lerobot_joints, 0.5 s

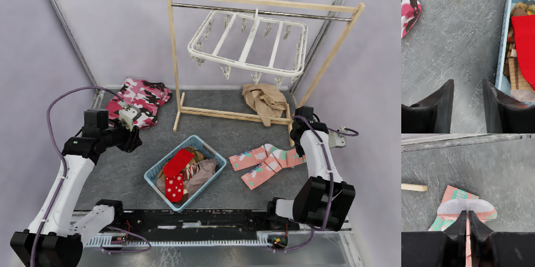R joints -14 72 59 -58 40 75, 230 -446 159, 10 -69 -72, -99 4 -17, 3. L joints -5 52 55 -44 24 21, 248 222 219, 63 -47 -61, -60 -80 0, 32. Camera -193 1 891, 57 -2 -82, -1 -100 2
{"right_j1.pos": -14.3, "right_j2.pos": 71.6, "right_j3.pos": 59.1, "right_j4.pos": -57.9, "right_j5.pos": 40.3, "right_j6.pos": 75.3, "right_grip.pos": 3, "left_j1.pos": -5.0, "left_j2.pos": 52.4, "left_j3.pos": 54.9, "left_j4.pos": -44.1, "left_j5.pos": 24.0, "left_j6.pos": 20.8, "left_grip.pos": 37}

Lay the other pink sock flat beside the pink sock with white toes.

{"right_j1.pos": -27.7, "right_j2.pos": 74.7, "right_j3.pos": 50.4, "right_j4.pos": -49.1, "right_j5.pos": 31.4, "right_j6.pos": 71.8, "right_grip.pos": 0, "left_j1.pos": -29.1, "left_j2.pos": 62.6, "left_j3.pos": 60.0, "left_j4.pos": -50.6, "left_j5.pos": 3.3, "left_j6.pos": 5.5, "left_grip.pos": 36}
